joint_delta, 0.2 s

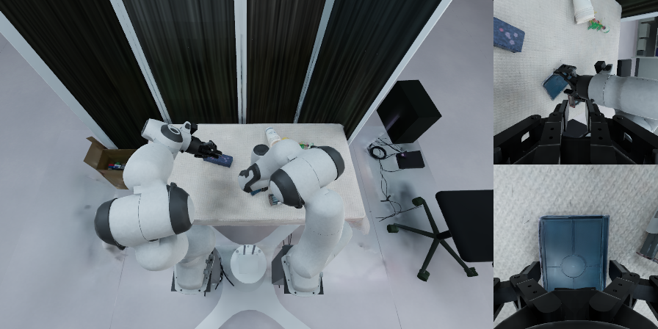R joints 41 18 -11 -147 11 162 31, 384 -46 20, -3 -1 -100, -84 -55 3, 85. L joints 7 -15 3 -148 -54 112 -7, 408 157 272, 5 -76 -64, 4 -64 76, 22. Camera -175 30 1255, 48 -1 -88, 2 -100 2

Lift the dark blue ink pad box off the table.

R500500500501500500500500 L500500500500500500500501
